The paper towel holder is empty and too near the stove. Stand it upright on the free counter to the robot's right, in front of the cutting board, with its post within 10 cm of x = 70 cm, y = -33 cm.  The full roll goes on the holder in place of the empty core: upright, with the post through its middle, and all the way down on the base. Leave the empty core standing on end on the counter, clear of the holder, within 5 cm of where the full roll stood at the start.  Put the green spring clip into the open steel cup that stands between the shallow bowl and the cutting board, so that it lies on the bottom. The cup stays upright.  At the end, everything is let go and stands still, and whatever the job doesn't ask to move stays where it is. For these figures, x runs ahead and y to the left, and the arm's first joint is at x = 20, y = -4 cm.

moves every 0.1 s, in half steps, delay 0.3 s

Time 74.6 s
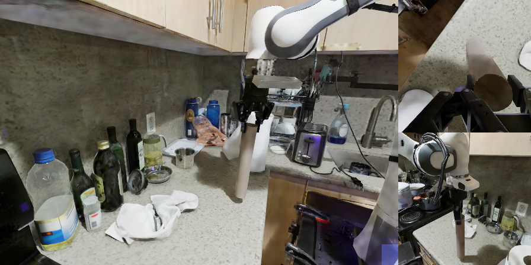C519 R544552406497600501404497472046e636449334

R525496576498496493490
R523500569498496493490
R517500554498496493490
R512510540500498494490
R507518528500498494490
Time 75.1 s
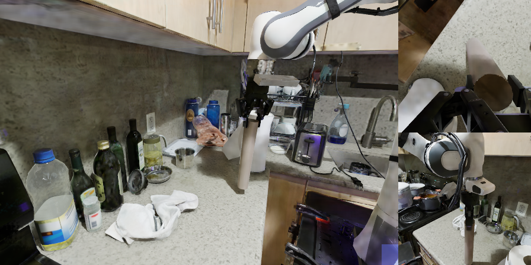C519 R549552420497600500404498472046e632448338

R504524518
R501526515
R501524515
R502516513
R502516511
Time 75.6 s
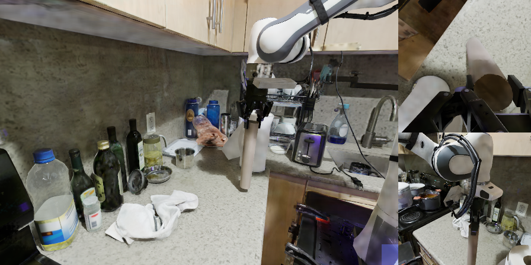C519 R550556423500600499404499472046e628448341

R503516510
R504518508
R504520506
R504518506
R504512506
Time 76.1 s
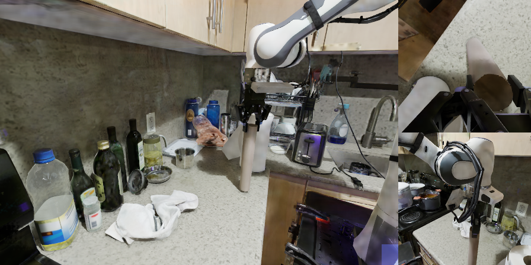C519 R550559424500600499404500472046e626448343

R504506506
R504504506
R504504506
R504504506
R505504504
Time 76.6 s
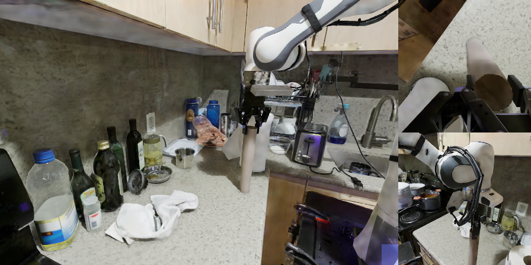C519 R550560424500600499404500472046e625448344

R504504501
R504504501
R504504499
R504502499
R504502499500500500540
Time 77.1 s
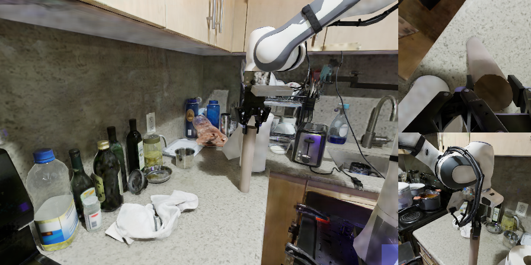C519 R550560425500600500404500471046e625448344

R505502497500500500540
R505502497500500500540
R501500498500500500533
R494494498499500502525
R494490500499500502516
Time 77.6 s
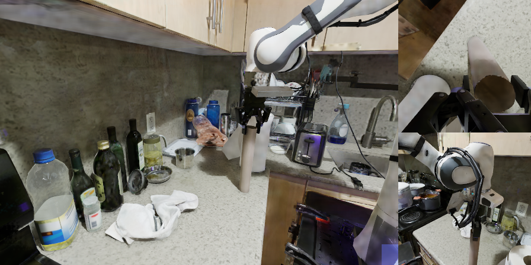C519 R551562425501600500404501471067e625448343

R494490500499500502508
R494492500
R494492500
R494492498
R494494498
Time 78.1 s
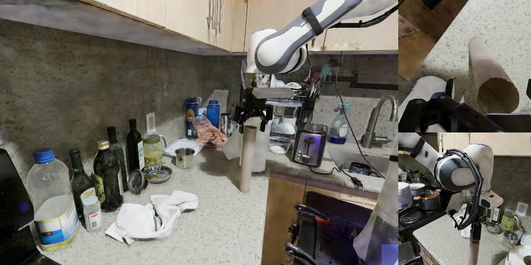C519 R551562425501600500404501471088e625448343

R495496496
R497500497
R497500495
R500458494
R503414492
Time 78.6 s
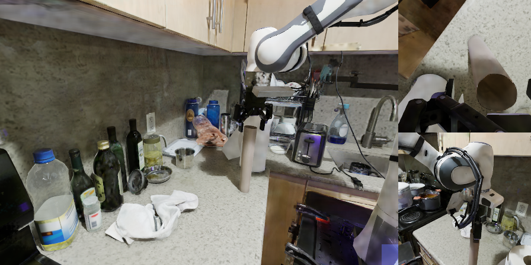C519 R551561426500600501404500471088e626448343

R513376487
R521356482
R521392482
R517438487
R511480491
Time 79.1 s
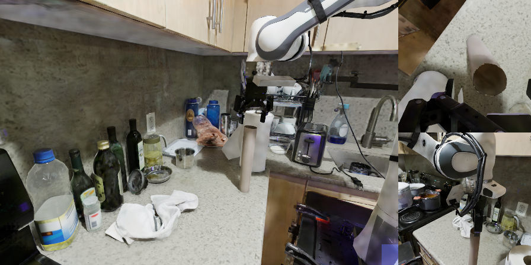C519 R551545425499600500404499471088e630448340

R508504494
R506510496498500493500
R505510497498500493500
R504508499
R503504503
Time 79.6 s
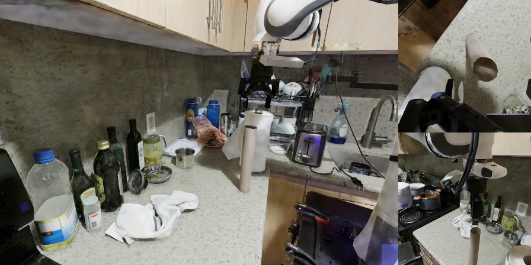C519 R553539423498600500404498471088e634449336

R504500506
R504498506
R504496506
R504496506
R503496505
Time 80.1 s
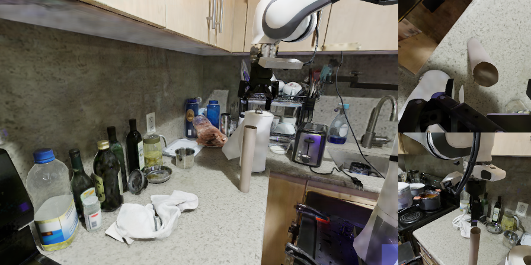C519 R553540423500600499405499470088e633449337

hold
hold
hold
hold
hold
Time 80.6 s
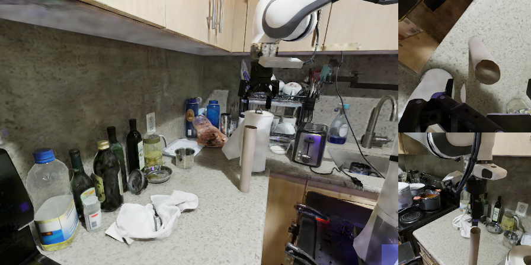C519 R553539423500600500404500470088e633449337

hold
hold
hold
hold
hold
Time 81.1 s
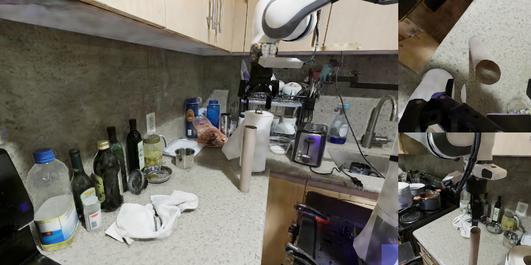C519 R553539423501600500404500471088e633449337

hold
hold
hold
hold
hold
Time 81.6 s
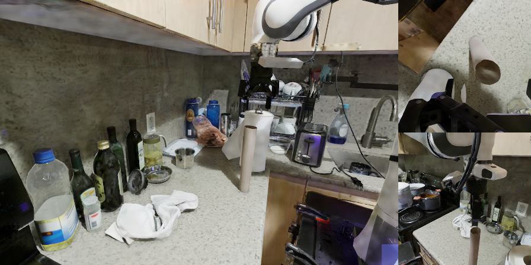C519 R553539423501600500404500471088e633449337

done
